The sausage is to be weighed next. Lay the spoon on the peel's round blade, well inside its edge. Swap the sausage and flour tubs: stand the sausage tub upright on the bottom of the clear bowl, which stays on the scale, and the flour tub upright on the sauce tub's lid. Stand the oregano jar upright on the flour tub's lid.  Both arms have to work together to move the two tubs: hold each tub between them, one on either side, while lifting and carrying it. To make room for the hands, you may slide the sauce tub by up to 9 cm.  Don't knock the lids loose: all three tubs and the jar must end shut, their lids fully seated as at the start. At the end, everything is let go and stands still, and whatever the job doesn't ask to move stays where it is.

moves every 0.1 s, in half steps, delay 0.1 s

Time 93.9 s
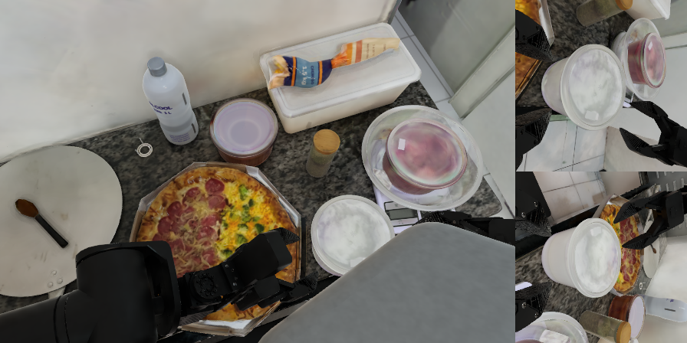C565 R567662288416552516519500598061e648587207 L522662284570562535544501410060e402597228

R493506500 L502508497
R495506501 L502508497
R495506501501500503500 L501508498
R495506501 L501508498
R494506499 L502506497
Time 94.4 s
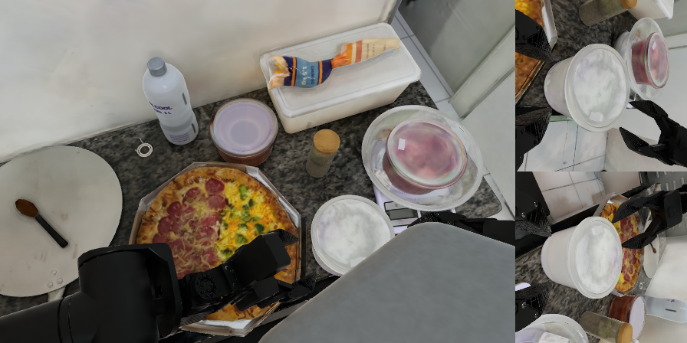C565 R566664288416551516519500598061e648588208 L522664284570562535544501410060e402598228

R494506499 L502506497
R495506501 L503506499
R495506501499500502500 L503508499498502499500
R495506501 L502508497
R496506500 L501506498
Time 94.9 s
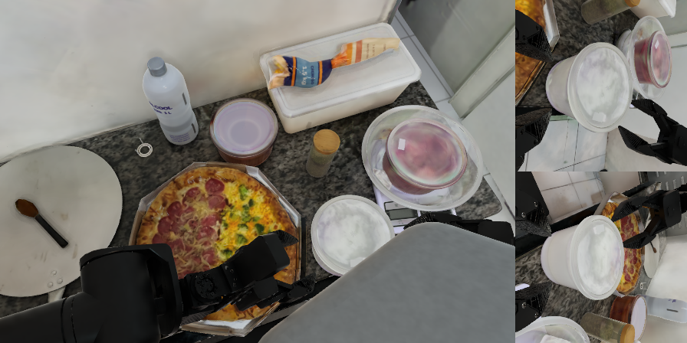C565 R565666288415551517519501598061e648589209 L522666284571562534543500410060e403599228

R493504500 L502506497
R496504500501500503500 L501506498
R496502500 L501504498
hold
hold
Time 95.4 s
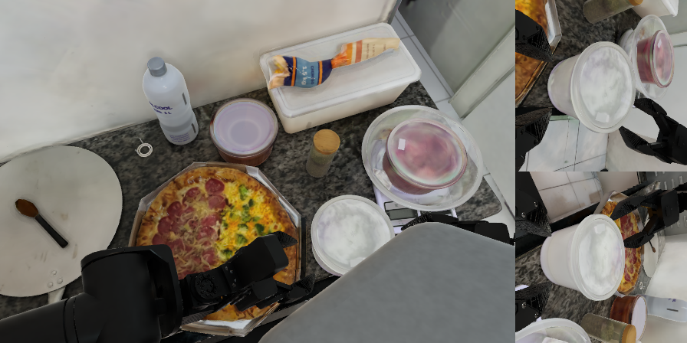C565 R564667289415549517520501598061e648591210 L522667283571562534543500410060e403599228

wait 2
R490504501 L511506502
R479510504 L519514507
R473514503 L524518507
R474512501 L521518508
R473510503 L523516509
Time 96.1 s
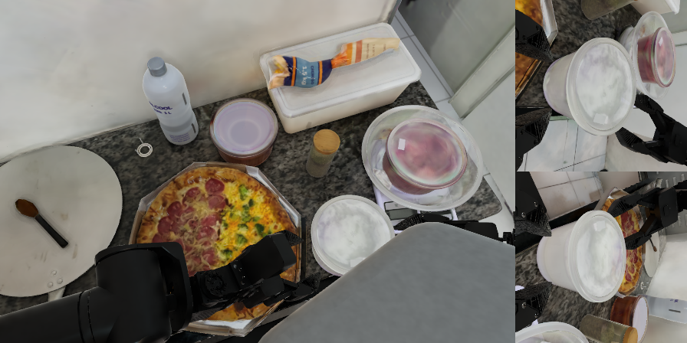C565 R561670289415550517520501598061e649592213 L525670285571562534543500410060e405602231

R473510503 L523514509
R474506501 L519512507
R482502499 L514506504
R485498498 L512502503
R489498498500500500494 L511500502500500500495
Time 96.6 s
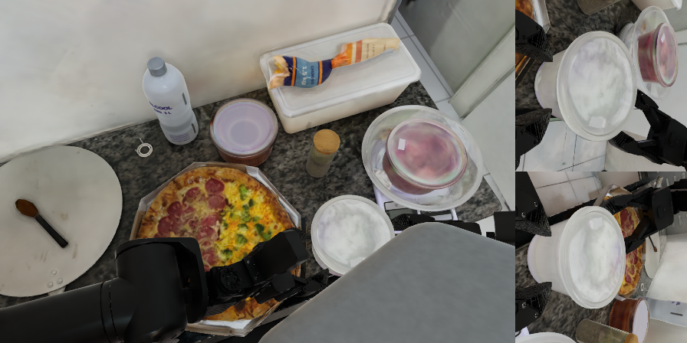C565 R556672290415550517520501598061e650595216 L529672287571562534543500410060e408605235

R489496498500500500494 L510500499500500500495
R488496497500498500495 L511498497498502499495
R484492495 L513498494
R485488494 L513494494
R486484492 L512490491
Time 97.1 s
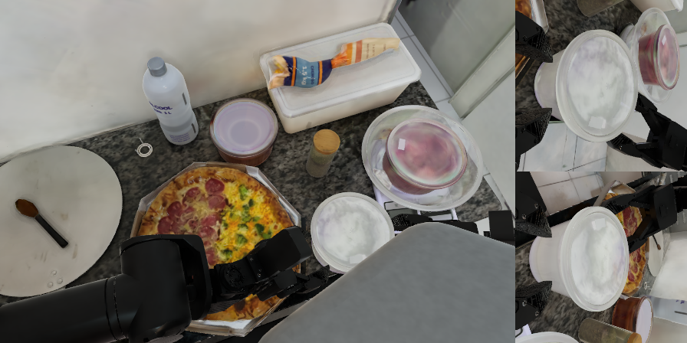C565 R556673291416551518521501598058e650595216 L530673288570563535544501410059e409605237

R486480492 L512488491499502497507
R486478492 L512484491
R485478494 L511482493
R487478495 L513480494
R487468495501498505500 L513470494
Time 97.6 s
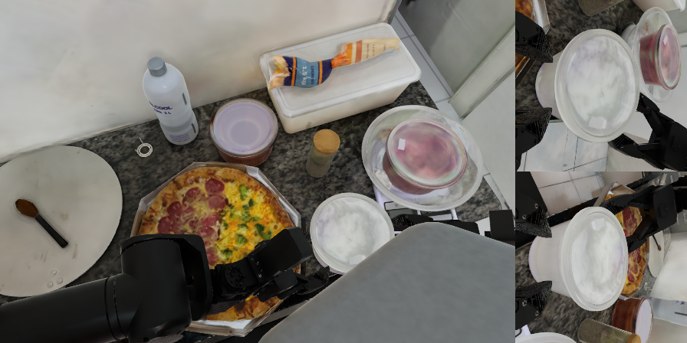C565 R556672290416552517521501598058e650594216 L529673287569563534544500410058e409604237

R487458495 L513460494
R486454496e501478494 L514454496
R486454496e502478497 L514454496
R487460495 L512458495
R487470495 L513470494
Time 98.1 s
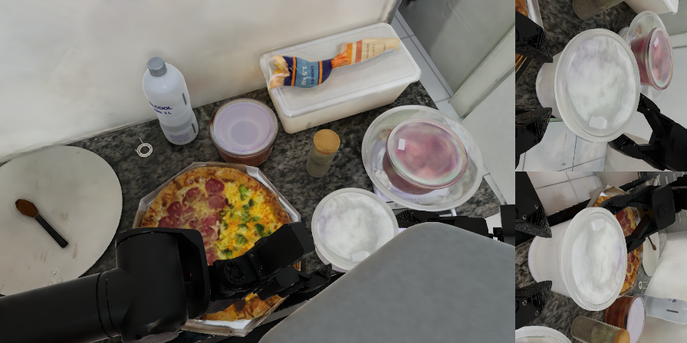C565 R556665291416551518521501598057e650591214 L529667288569563534544500410058e408602238

R487482495 L513480494
R488486493 L514486492
R488486493 L514486492
R488486493 L513486494
R487486495 L513486494
R487486495 L513486494
R487486495 L513486494
R487486495 L513486494
R487486495 L513486494
R487486495 L513486494
R487486495 L513486494
R487486495 L513486494
R487480490 L513480489
R486472487 L513474486
R477470496 L503470495
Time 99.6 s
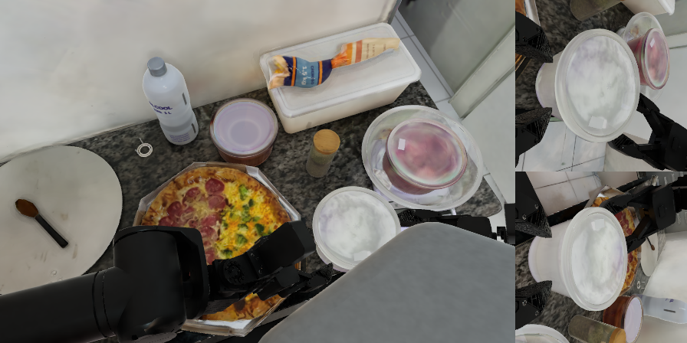C565 R556664290416551518521501598057e650590214 L529665287569563534544500410058e408601237

R468472507500496504500 L494472506
R464472514502494504500 L489474510
R464470514504494505500 L490476513502500497500
R462470513502494504500 L490476513
R462472513502494504500 L490476513
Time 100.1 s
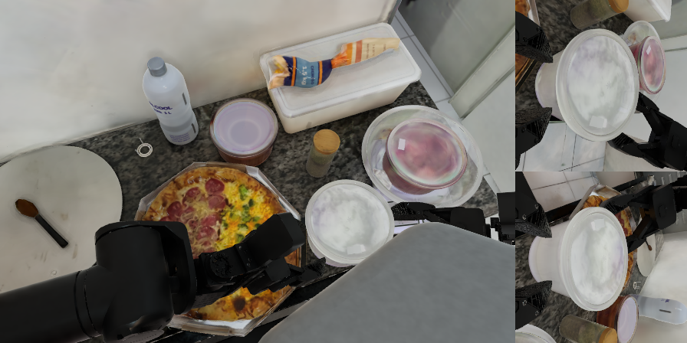C565 R552661293416552517520502598057e651590217 L525661290569563535545500411058e406598235

R462470513504494505500 L490476513
R463470511501496505500 L490476513500500496500
R471474506502496504500 L499478506
R471476506502496504500e507496532 L498478508
R469476510502496504500e507496539 L495478509
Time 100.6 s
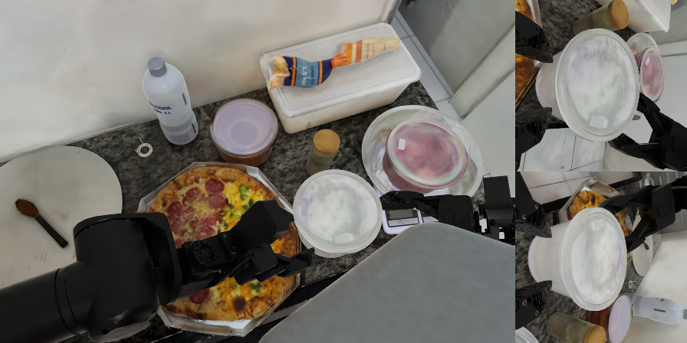C565 R547658297416551516519501598057e652592224 L520659293569563536546500411058e404595232

R466476510502494504500 L491476511502500497500
R465476512502494504500 L491476511
R465474512502494504500 L490476513
R465474512502496504500 L492476514
R465474512501496505500 L492476514
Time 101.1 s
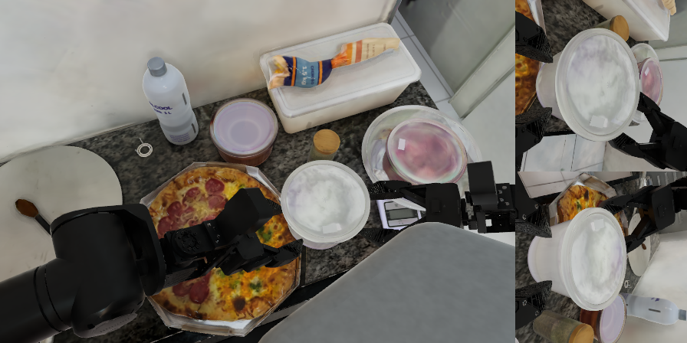C565 R542656301416552515518501598057e654592234 L515657297568563536547500412058e402593230

R465474512501494505500 L492476514502500497500
R474480505501494503500 L499480506
R475480504 L500478504
R471478506 L497476510
R467474513502496504500 L492476514
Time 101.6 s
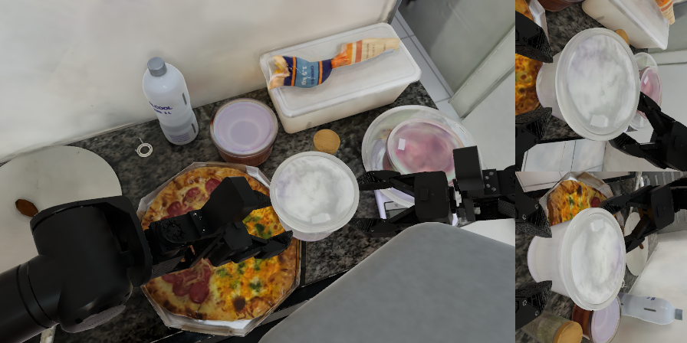C565 R537653305415552514517501599057e654592242 L510655300568563537548500412058e401591227

R467476513502494504500 L492476514502500497500
R468478511502494504500 L493476512
R469478510 L493476512
R467478509 L493476512
R468478511e492480549 L492476514
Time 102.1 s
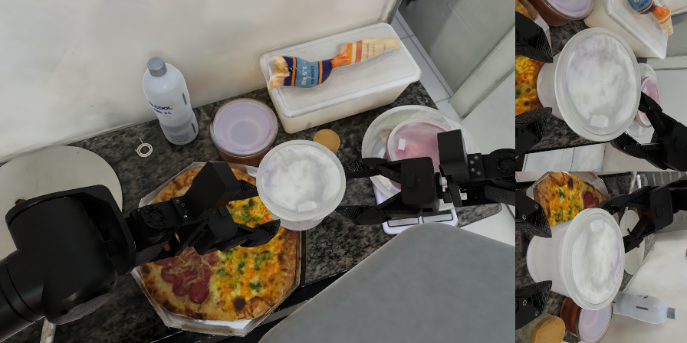C565 R531651309415551513515500599057e653590252 L505653304567563538549500413058e400590226

R476482505 L500478507
R477482507500496504500 L502478508502500497500
R473482510500496504500 L499478513
R470478515501494503500 L495476516
R469478514501494503500 L495478516
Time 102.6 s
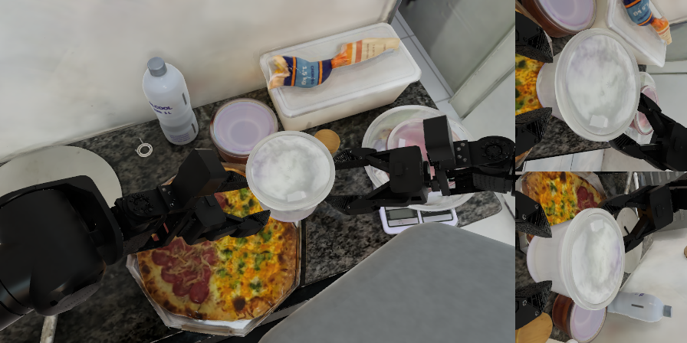C565 R527649313415551512514501599057e651587261 L500651308567563539551500414058e400588225

R469478514502496504500 L494478518
R478480506502496504500 L502480508
R481482509501496505500 L505482512502500497500
R479484516500496504500 L503484518
R479486520 L502484524
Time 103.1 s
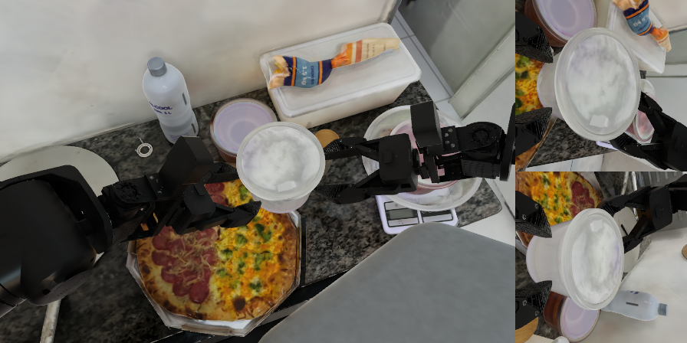C565 R523647318414551511513501599057e648584269 L496650312567563540551499414058e400588225

R478488522501496503500 L504484525
R477486524 L504484525504502498500
R478486522 L502484524
R478486522501496503500 L503482523502500497500
R477486524502494504500 L504482525
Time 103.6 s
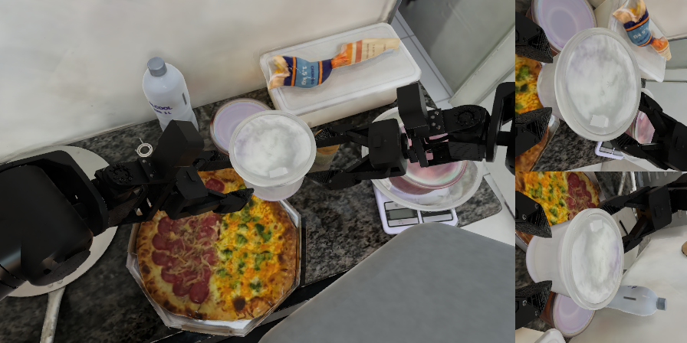C565 R519647324414551509512501599057e645581277 L493650318566563540553500415057e400587227

R482486515 L508484518
R483488513 L509486517
R481486517 L506484522
R478486522 L504484525
R478486522501496503500 L504484525504500498500
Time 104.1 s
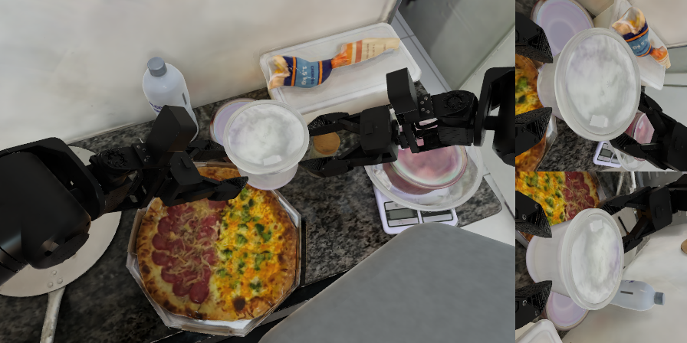C565 R517647330414551509510501599057e641579283 L490649324566563541553499415057e401587230

R478486522 L504484525
R478486522 L505484526
R478486522501496503500 L505484526
R477486524501494503500 L505484526
R479486516502496504500e486506515 L507484520
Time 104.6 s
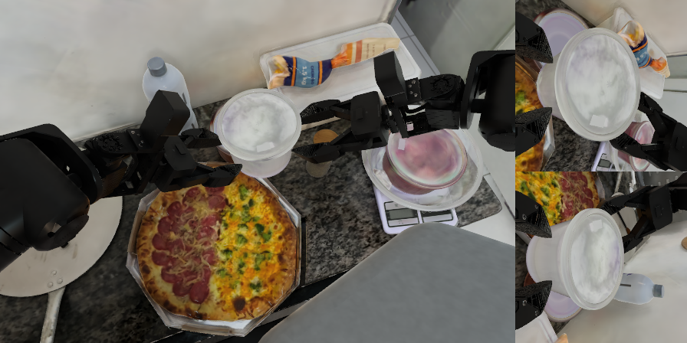C565 R514647337415551507509501600057e636577289 L488650330565563542555500416057e403588233

R480486514e487508514 L509484519502500497500
R479488516500496504500 L508484521
R478488522500494504500 L506484525
R477486519 L506484525
R478486517 L507482523
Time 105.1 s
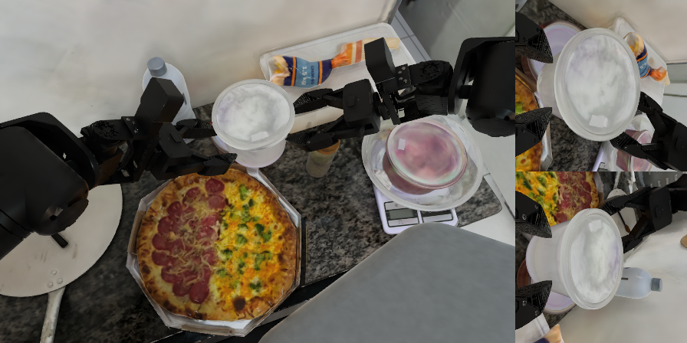C565 R511647342414551506507501600057e632577293 L485650335565563543556499417057e404588235

R480486514 L508482521504502498500
R481484512 L510482518
R481486509 L511484516
R481484509 L511484516
R482484508501496503500 L513484514
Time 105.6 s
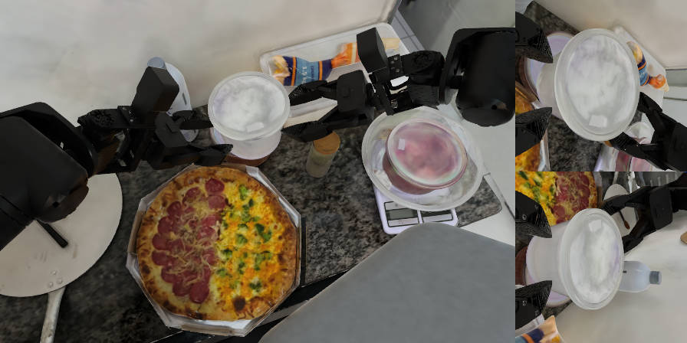C565 R509648347414551506507501600057e628577297 L483650340564563543556500417057e405588238

R483484506501494503500 L512484512502502497500
R481484505500496504500 L513484510
R482486503 L513482510
R485486503 L516482509
R485486503 L517484507
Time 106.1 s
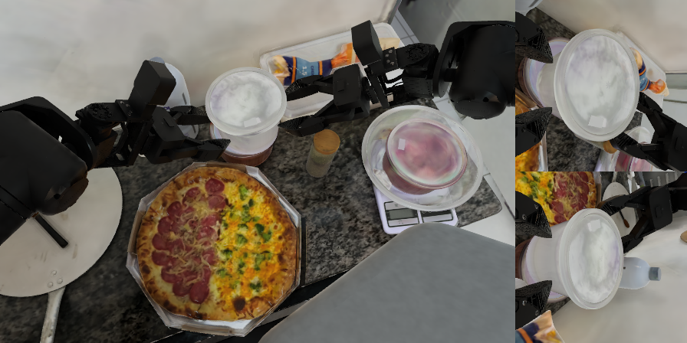C565 R508648350414551505507501600057e626577299 L482650342564563544557499418057e406588239

R483486502 L517484507
R483486502 L515484506
R484484500 L517484507
R484484500502496504500 L517486507504502498500
R483486502502496504500 L517486507
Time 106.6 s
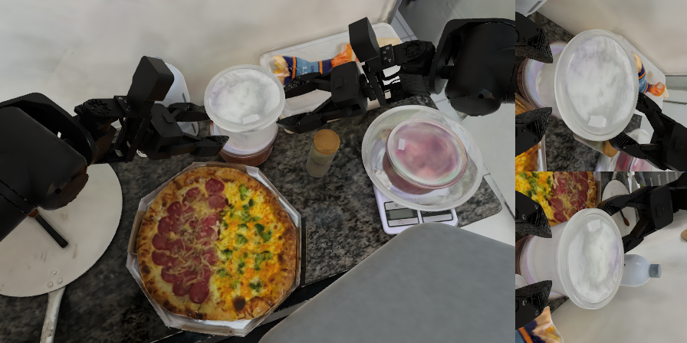C565 R507648352414551505507501600057e624577300 L481650344564563544557499418057e407588240

R483486502500496504500 L515486506
R484486500 L517486507
R484486500 L517486507
R484486500 L517488507
R483486497 L517488503
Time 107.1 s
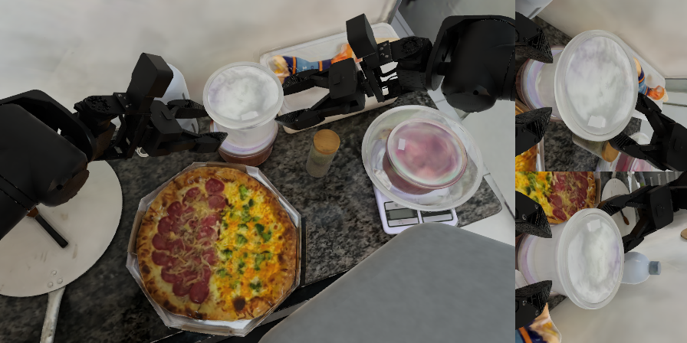C565 R506648353414551505506501600057e623577301 L480650346563563545558500418057e407588241

R485486494 L519486499
R485484494 L519486499
R485484494501496503500 L519486499
R486484492 L520486498
R486484492502496504500e500506500 L517488498
R486482492501496505500 L517488498
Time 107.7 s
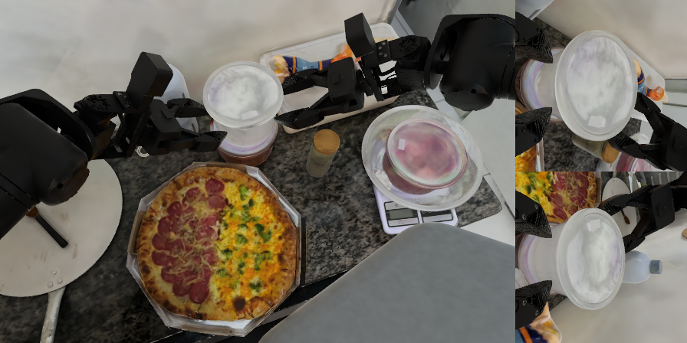C565 R506648354415552505506501600057e622577301 L480650347563563545558500418057e407588241

R484482491500496504500 L517488498
R484482491 L517488498
R484482491 L517488498
R484482491500496504500 L517488498
R484482491500496504500 L517488498
R486482492 L517488498
R484482491 L517488498
R483484493 L517488498
R481490493 L514494499
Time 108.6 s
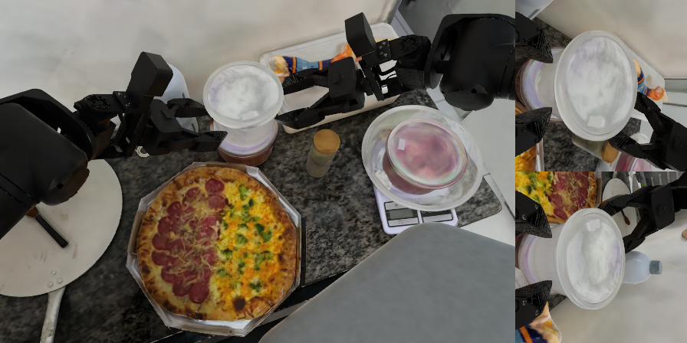C565 R507648354414552504506501600057e623578301 L480650347563563545558500418057e407588241

R479498492 L513502501
R480498491 L514504499
R483496490 L515504497
R483494490501496505500 L518502497
R483496490 L517502498
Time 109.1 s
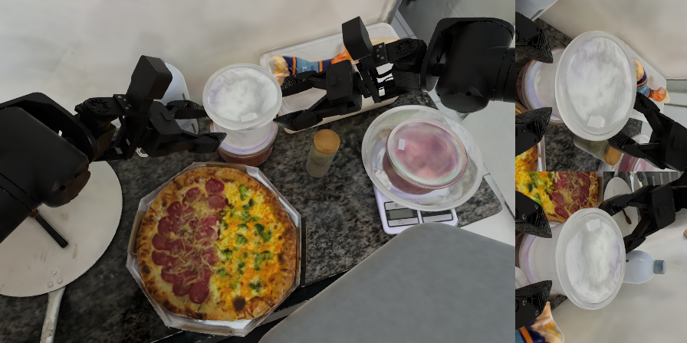C565 R506651354414551504506501600057e622579302 L480652347563563545558500418057e407589241

R486496492 L514500496
R492496490 L510500494
R496496491 L510500492
R498498492 L505502491
R504498493499498502504 L499502490498502499514
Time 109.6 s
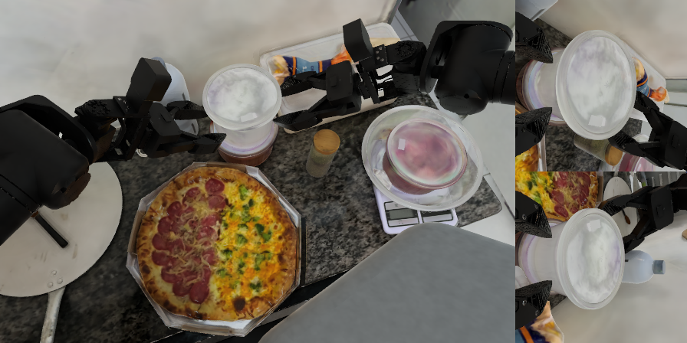C565 R506651355414550504505500600057e622580302 L479652347564562545557501418057e407589241

R511500493 L493504489
R519494495 L484496488
R525488496 L473488487500498500495
R525482496 L473482487500498500492
R525482496 L473482487499498502492
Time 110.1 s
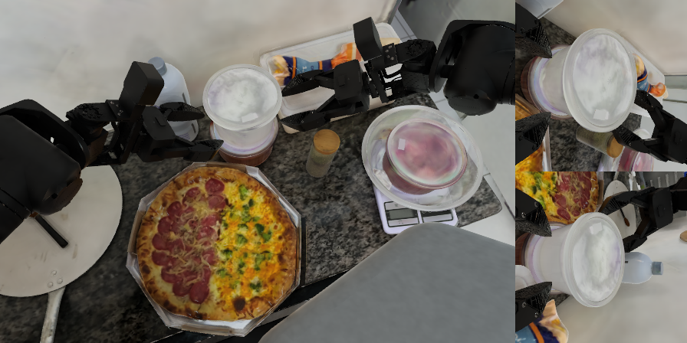C565 R510649354413550504504500600060e624579300 L478651344566561544556500417067e406589238

R525484496 L474480489
R525484496 L474480489
R523486497 L477484491
R511492497 L484492495
R505498496 L492498498
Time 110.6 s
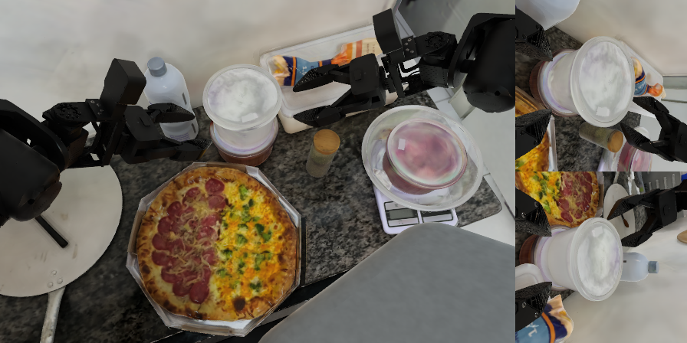C565 R515646354413549504505500600060e629578296 L473646341565562544556500417062e403586235

R500500496 L494500499
L494500499
L493500500
L493500500
L495500501
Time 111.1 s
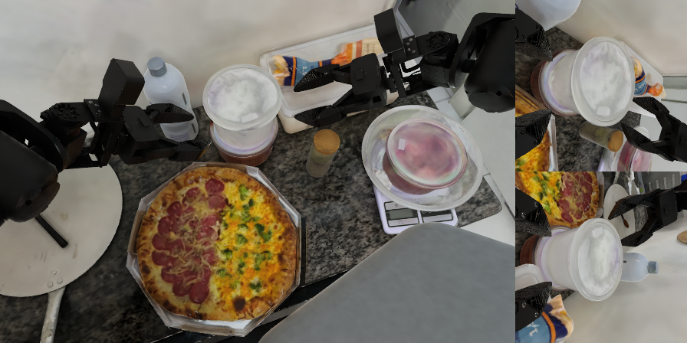C565 R516646354413549504504500600060e629578296 L473646341565562544556500417062e403586234

hold
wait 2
R512504488e511506490
R541512466496500495500e537518464
R582522444493502489500e566526430
R614520437496506484500e581522401
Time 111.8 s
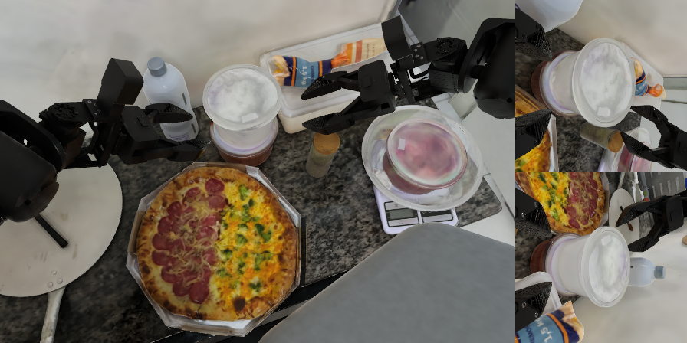C565 R522648349415553502504502600060e634580291 L473646341565562544556500417062e403586234

R632518441501508478500e577510388
R625514453503508474500e560496398
R586506472504506481500e535490432
R532498489502502492500e514494471
R505500496
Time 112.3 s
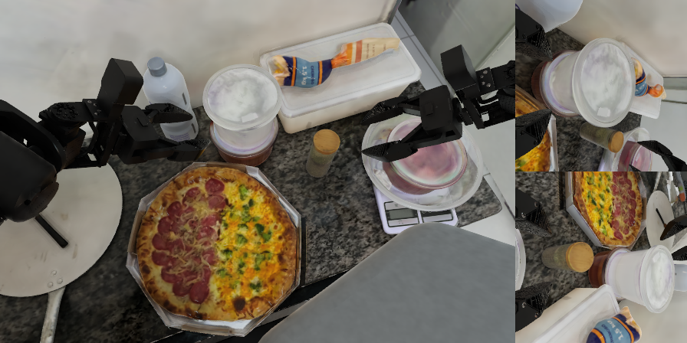C565 R549652338426567507511501599060e648581270 L473646341565562544556500417062e403586234

hold
hold
hold
hold
R490508501502500501516 L496494491
R483516502502500501516 L492488482
